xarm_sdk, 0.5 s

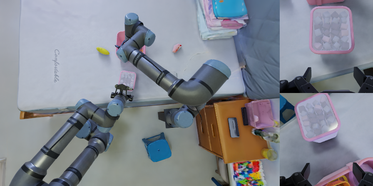R 472 -8 185, -32 7 -94, 55 83 -12, 87. L 215 60 171, 34 -9 -93, -25 -97 0, 88. Camera 90 -6 1091, 13 -5 -99, -9 -100 4
right.set_servo_cartesian([471.5, -8.5, 184.9, -172.5, -17.8, 144.1])
right.set_gripper_position(847)
left.set_servo_cartesian([214.9, 59.5, 171.0, -179.9, -20.8, -14.5])
left.set_gripper_position(850)

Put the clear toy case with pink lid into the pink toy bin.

right.set_servo_cartesian([432.6, 2.0, 169.5, -180.0, -20.9, 165.7])
right.set_gripper_position(850)
left.set_servo_cartesian([215.0, 59.5, 171.0, -180.0, -20.8, -14.4])
